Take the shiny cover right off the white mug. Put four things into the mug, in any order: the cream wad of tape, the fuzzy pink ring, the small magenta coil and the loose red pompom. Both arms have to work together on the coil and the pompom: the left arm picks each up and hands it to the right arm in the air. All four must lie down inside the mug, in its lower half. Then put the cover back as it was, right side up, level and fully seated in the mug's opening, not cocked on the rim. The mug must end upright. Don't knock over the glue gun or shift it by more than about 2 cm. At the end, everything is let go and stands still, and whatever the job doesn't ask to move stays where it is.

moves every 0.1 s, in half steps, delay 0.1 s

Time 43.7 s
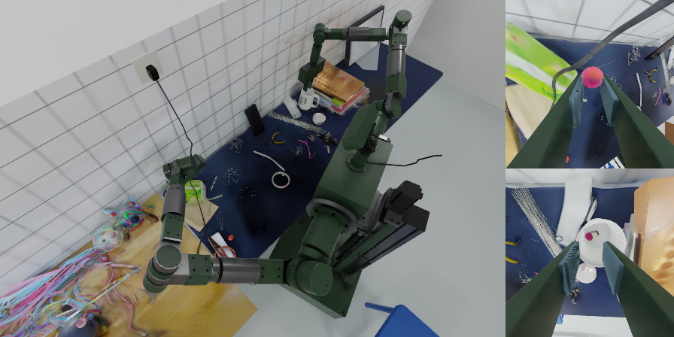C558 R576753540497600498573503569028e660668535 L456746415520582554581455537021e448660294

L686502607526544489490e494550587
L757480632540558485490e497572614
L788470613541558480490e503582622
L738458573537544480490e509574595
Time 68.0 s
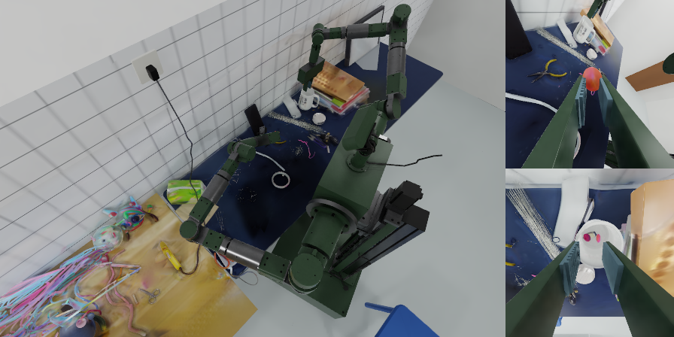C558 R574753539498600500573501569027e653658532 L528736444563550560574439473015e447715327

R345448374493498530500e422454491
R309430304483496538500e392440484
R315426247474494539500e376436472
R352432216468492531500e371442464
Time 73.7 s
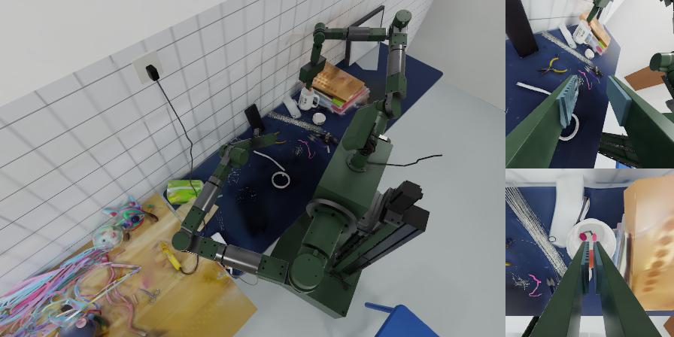C558 R578755541500600500573500568005e660669535 L522727434563550560574439473036e443712317

R499528498499500503495
R499528498498500504495
R499528498497500502495
R498528497497500502495
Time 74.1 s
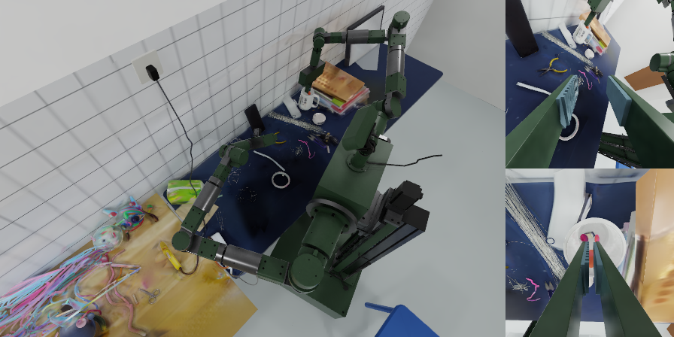C558 R578761541498600499573502568005e660670535 L522727434563550560574439473036e443712317

R498528497498500504495
R499530498498500504495
R499530498497498502495
R499528498495500503495
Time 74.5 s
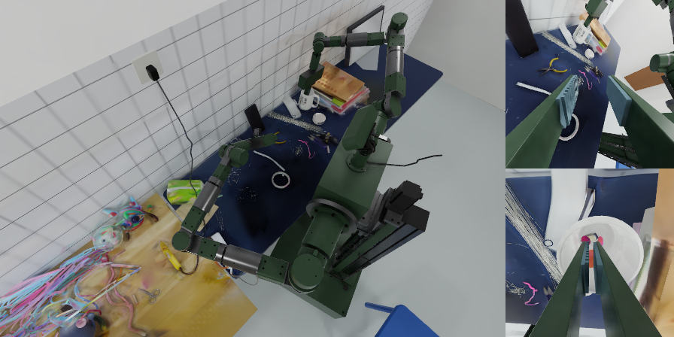C558 R577767540496600497573505569005e660673536 L522727434563550560574439473036e443712317

R498528497
R498528497498500504495
R499528498
R499526498497500502495
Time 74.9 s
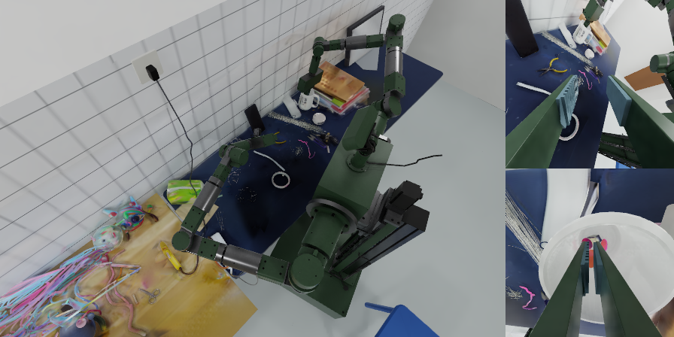C558 R577772540493600495573508568005e660675537 L522727434563550560574439473036e443712317

R499524498
R499514498498500501514
R500504500498500501514
R500500500500500500507
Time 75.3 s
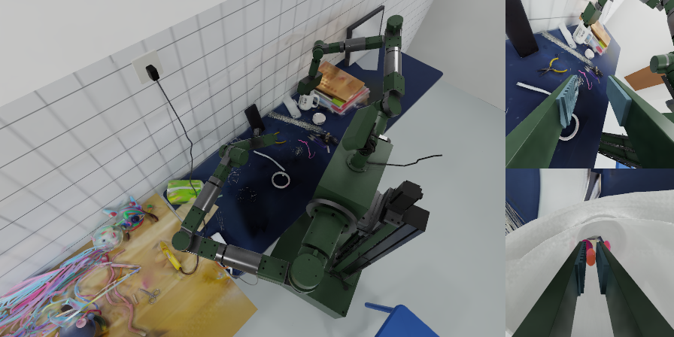C558 R577776540493600493572510568018e660676537 L522727434563550560574439473036e443712317

hold
hold
hold
R502474503503500498500
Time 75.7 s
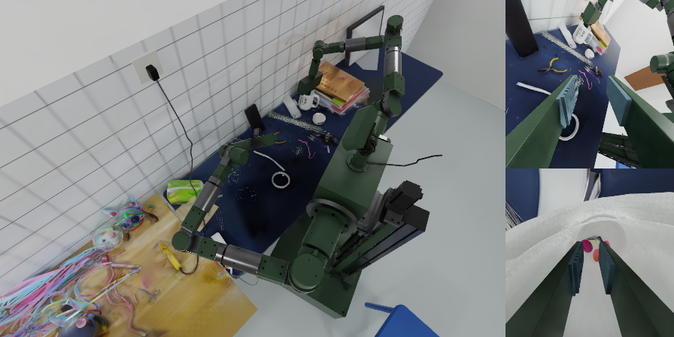C558 R577776540493600493573510568018e660675537 L522727434563550560574439473036e443712317

R505450504504500495500
R504420507508500493500
R505402509511500491500
R522408489512500497540
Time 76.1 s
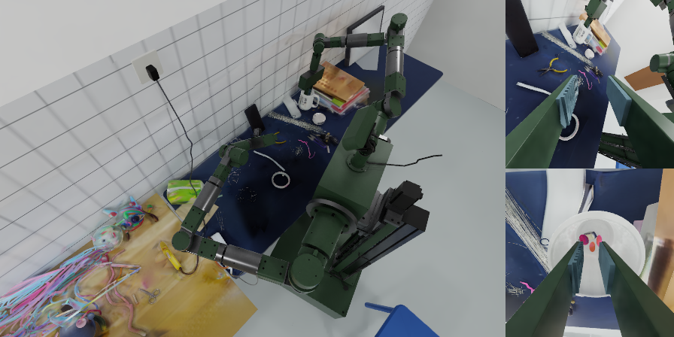C558 R578761541499600498573502568018e663673535 L522727434563550560574439473036e443712317

R542420470514500503540
R554434458513500511540
R555442455513498513531
R540460466509500511516
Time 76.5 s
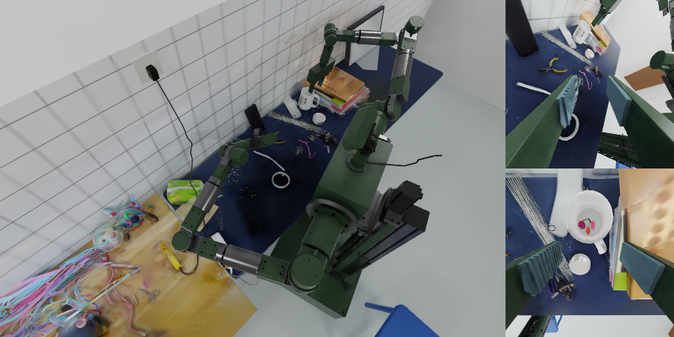C558 R589746533494599508573499569082e674675531 L522727434563550560574439473036e443712317

R524474481507500508500
R512488493
R503496498
hold
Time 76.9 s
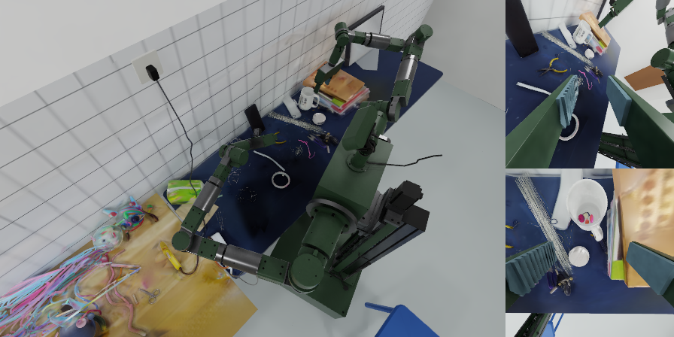C558 R592743530490599511572500569085e681680529 L522727434563550560574439473036e443712317

hold
R500520496502502499500e497498502
R498570478503504498500e493498504
R503618451e488498507
R516638425e488500507
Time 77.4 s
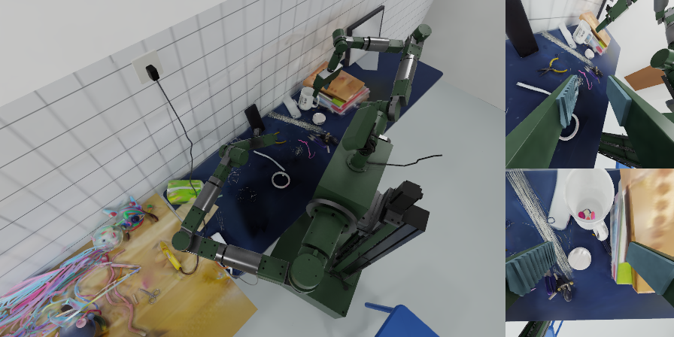C558 R592757525491599513574499567085e680680530 L522727434563550560574439473036e443712317

R524620416497496499500e488500507
R522578435496496500500e491500505
R511530472e497500502
R503506493
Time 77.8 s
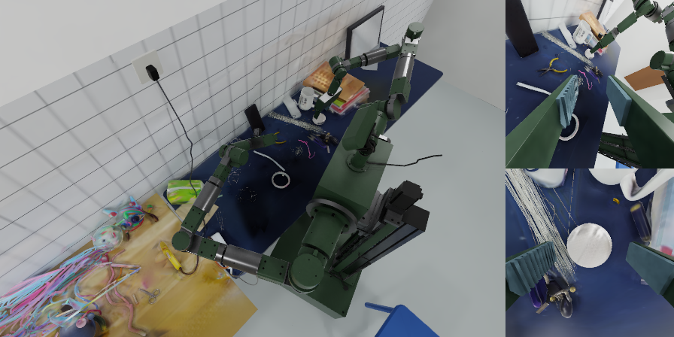C558 R596774512491599510573500568085e678680531 L522727434563550560574439473036e443712317

hold
hold
hold
R498506501
R498514501
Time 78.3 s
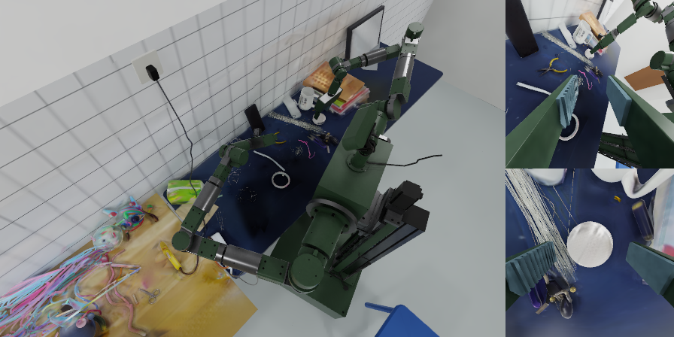C558 R595774513490599511573500568085e678680531 L522727434563550560574439473036e443712317

R498520501
R498524501
R500524500
R500524500
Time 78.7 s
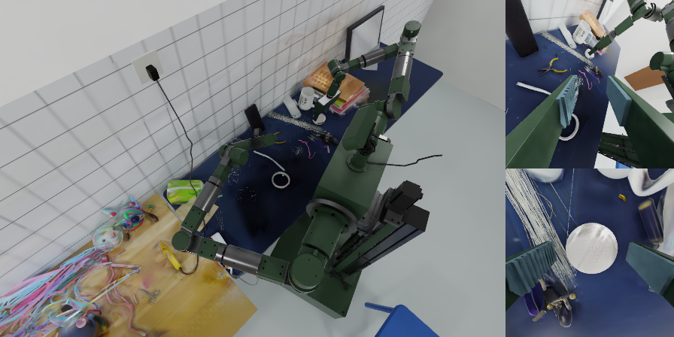C558 R595779513490599511573500568085e676679532 L522727434563550560574439473036e443712317

R500524500
R502524499
R502522499
R500520500
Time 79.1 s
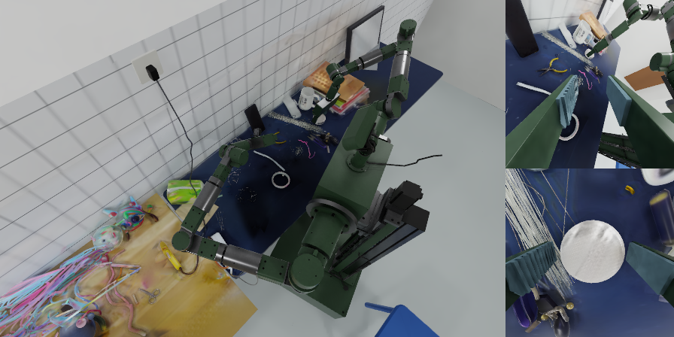C558 R595783513490599511573500568085e673678533 L522727434563550560574439473036e443712317

R500512500500498500460
R502504499500498500460
R500500500500500500460
R500500500500500500460
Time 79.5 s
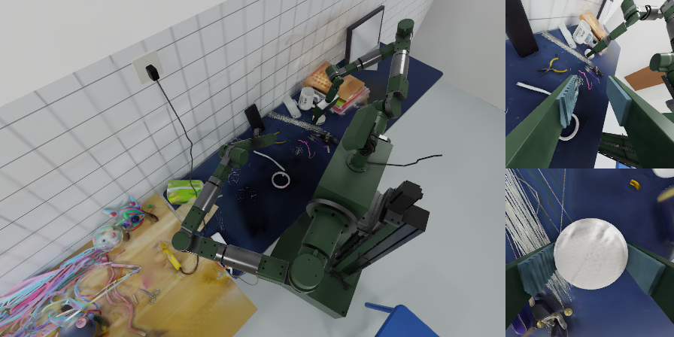C558 R595785513490599511573500568070e672678533 L522727434563550560574439473036e443712317

R500500500500500500460
R500500500500500500460
R500478500
R500456500
R498430501496500498490
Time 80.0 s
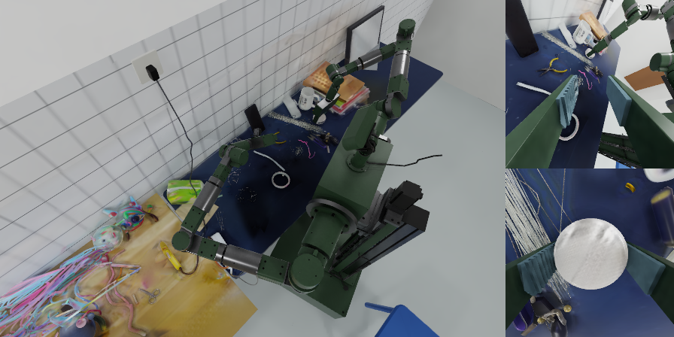C558 R595781513491599511573499569070e674678532 L522727434563550560574439473036e443712317

R500414500493500492490
R497406502491502494490
R497404499491502494490
R497410499491500494490
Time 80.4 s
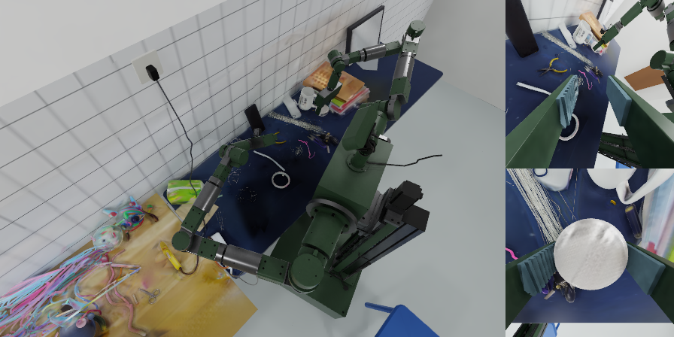C558 R595762513496600504573500568070e677677530 L522727434563550560574439473036e443712317

R498416501494500494490
R498440501495500496490
R498464501
R500484500
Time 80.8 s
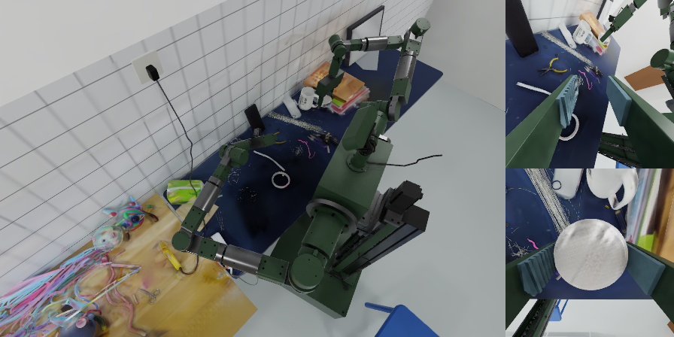C558 R595749513500600501573500568070e676673530 L522727434563550560574439473036e443712317

R499494498
hold
hold
R492500514e490498503
R470496551e476498510
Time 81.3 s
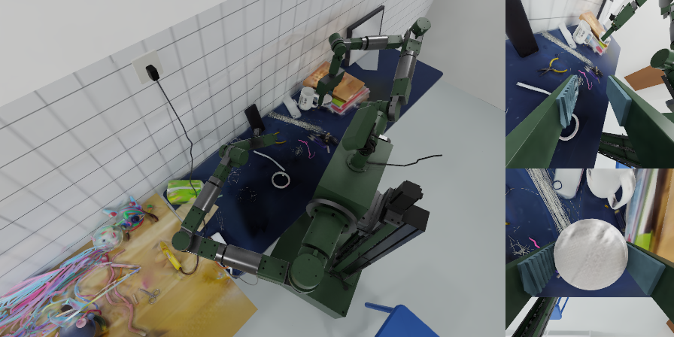C558 R594748514499600500573500568070e675673530 L522727434563550560574439473036e443712317

R450496587e459500520
R445504606e451504523
R457512599e454506521
R474512565e469506514
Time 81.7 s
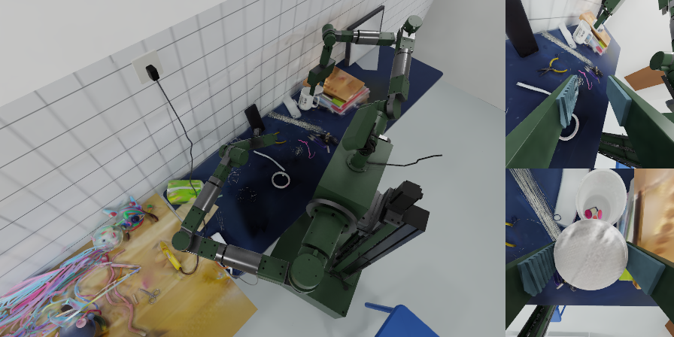C558 R584748534499600501573500568070e669673533 L522727434563550560574439473036e443712317

R489506525e484504508
R498502504
hold
hold
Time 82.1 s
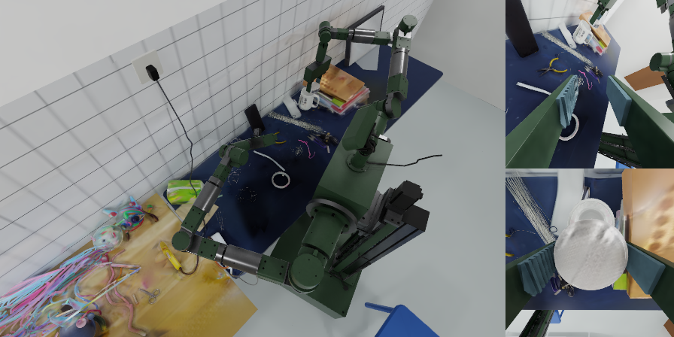C558 R583749537500600501573500568070e666674534 L522727434563550560574439473036e443712317

hold
R498502501
R498504504
R498504504
R497504502
R497506502
R498506504
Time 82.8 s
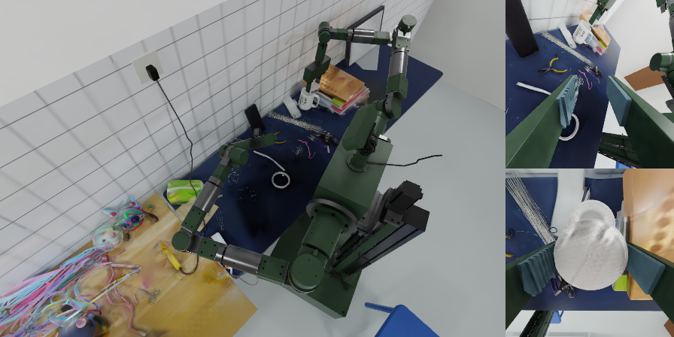C558 R582750537499600500573500568070e665674535 L522727434563550560574439473036e443712317

R498504504
R498504504
R497504502
R497506502
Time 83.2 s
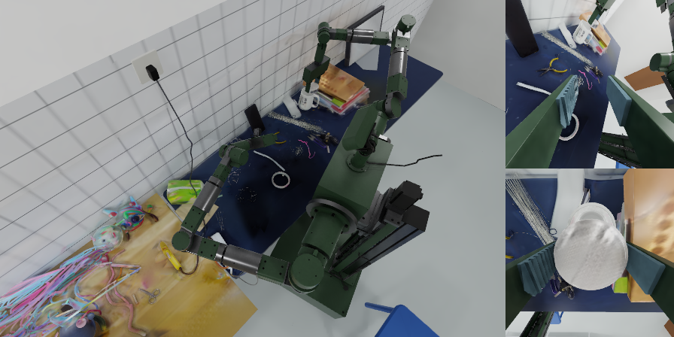C558 R582751538499600500573500568070e665674535 L522727434563550560574439473036e443712317

R496506505
R498506504
hold
hold
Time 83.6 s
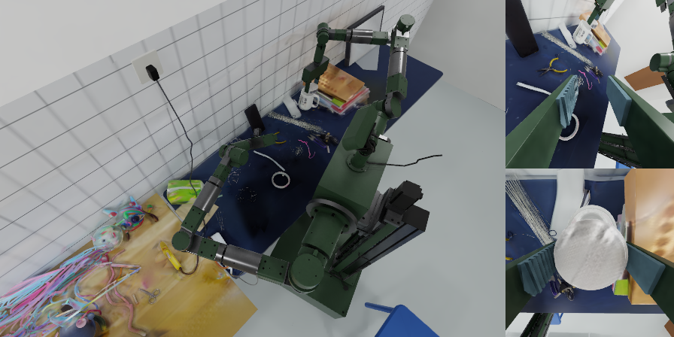C558 R581752539499600500573500568070e664674535 L522727434563550560574439473036e443712317

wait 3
R497502502
R498504504
R499502503
R498502501
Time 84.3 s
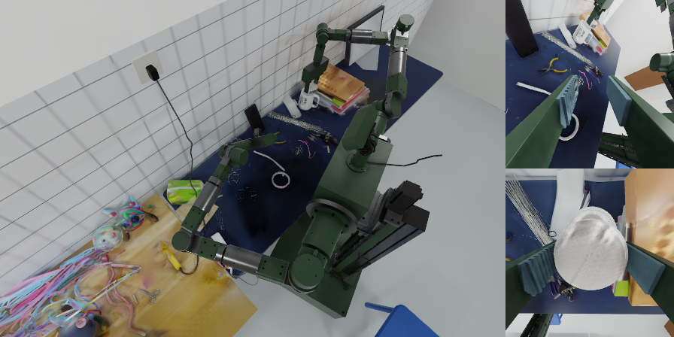C558 R581752539499600500573500568070e664674535 L522727434563550560574439473036e443712317

R497504502
R498504504
R498504504
R498504504
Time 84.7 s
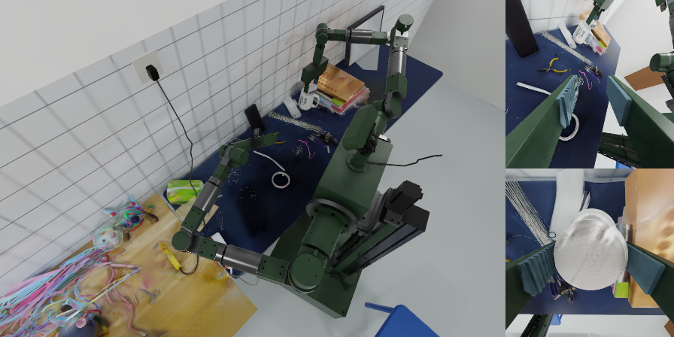C558 R580753540499600500573500568070e663674535 L522727434563550560574439473036e443712317

R498504504
R498504504
R497504502
R497504502
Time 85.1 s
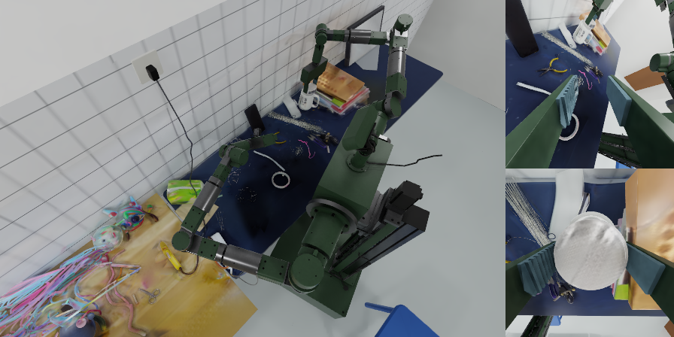C558 R580754540499600500573500568070e663673536 L522727434563550560574439473036e443712317

hold
R499502503
R498504504
R498504504
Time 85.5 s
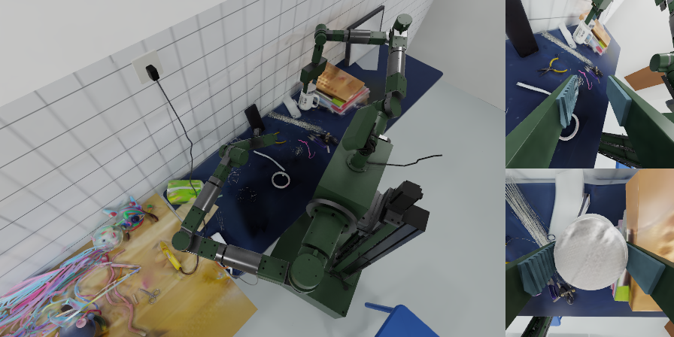C558 R579755541499600500573500568070e662673536 L522727434563550560574439473036e443712317

R498504504
R498504504
R497502502
R498502504
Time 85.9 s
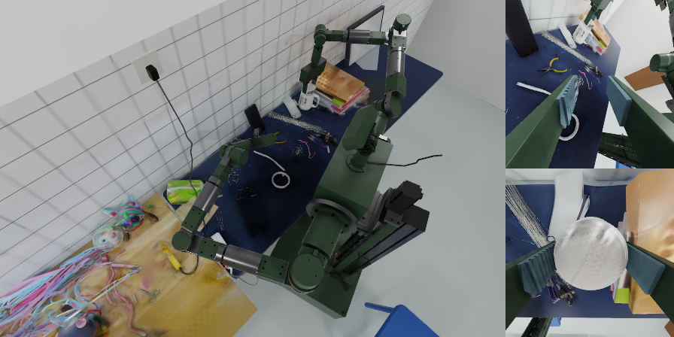C558 R579755542499600500573500568070e661673536 L522727434563550560574439473036e443712317

R498502504
R496504505
R497502502
R500502500505500504490
